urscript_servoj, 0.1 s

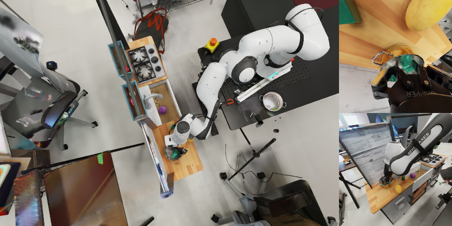R joints -4 92 38 -61 -48 156 1, 692 342 37, 18 34 -92, -59 79 17, 52. Camera 733 306 1244, -6 -19 -98, -96 29 0
servoj([-0.0615, 1.5999, 0.6694, -1.0719, -0.8359, 2.7186, 0.0116])
rq_move(105)

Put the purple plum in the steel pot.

servoj([-0.0757, 1.5460, 0.6649, -1.1365, -0.8494, 2.7310, 0.0395])
rq_move(107)
